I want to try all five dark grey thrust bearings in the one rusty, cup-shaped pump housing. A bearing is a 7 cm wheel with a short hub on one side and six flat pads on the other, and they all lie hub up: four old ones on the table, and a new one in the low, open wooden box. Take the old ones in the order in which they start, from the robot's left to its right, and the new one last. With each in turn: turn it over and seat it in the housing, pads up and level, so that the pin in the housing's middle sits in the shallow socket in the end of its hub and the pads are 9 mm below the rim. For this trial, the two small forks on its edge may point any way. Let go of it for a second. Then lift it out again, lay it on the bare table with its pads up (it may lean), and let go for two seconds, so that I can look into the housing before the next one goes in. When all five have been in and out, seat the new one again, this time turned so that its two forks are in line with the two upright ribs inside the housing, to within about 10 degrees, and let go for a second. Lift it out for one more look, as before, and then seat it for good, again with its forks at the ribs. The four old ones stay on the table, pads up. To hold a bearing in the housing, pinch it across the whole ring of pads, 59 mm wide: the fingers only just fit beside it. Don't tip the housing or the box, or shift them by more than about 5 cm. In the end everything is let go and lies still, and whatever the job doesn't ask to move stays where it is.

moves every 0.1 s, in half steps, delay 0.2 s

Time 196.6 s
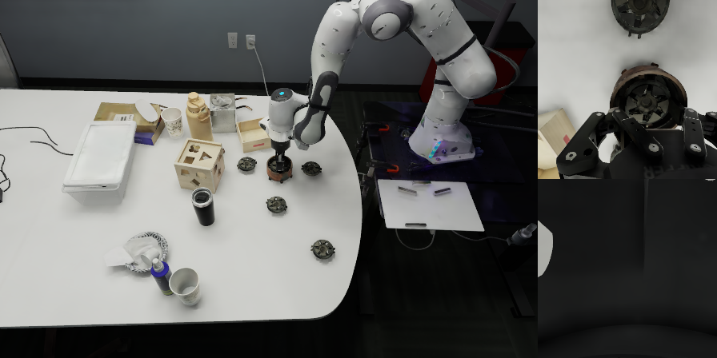C551 R511776491500600500495500400059e573616490

R502506498500500500460
R502512498500500498460
R500512498500500498460
R500514498500500498460
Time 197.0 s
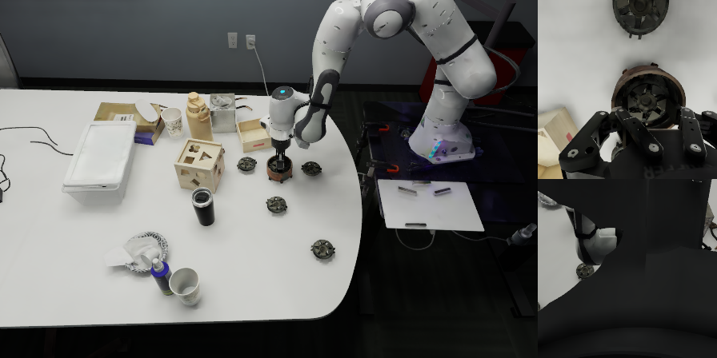C551 R511774491499600500495500400047e574615490

R502516498500500498464
R504518500500500498475
R504520502500500498485
R503520508500502498495
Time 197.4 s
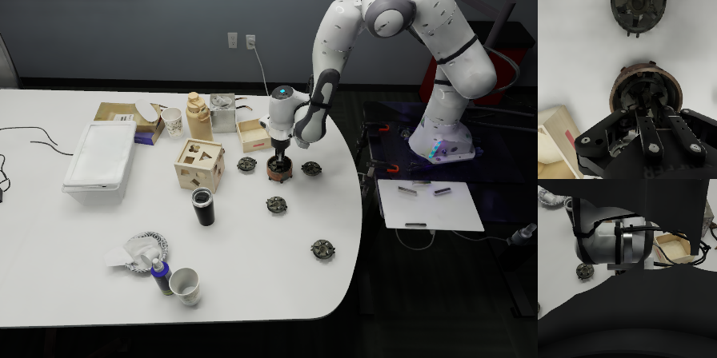C551 R511774490499600500496500400006e574614489

R503518508
R503518508
R503518508
R503518508
R503518508
R503518508
R503518508
R503518508
R503518508
R507500509
R513482509
R519436514
R526390519
R534392568
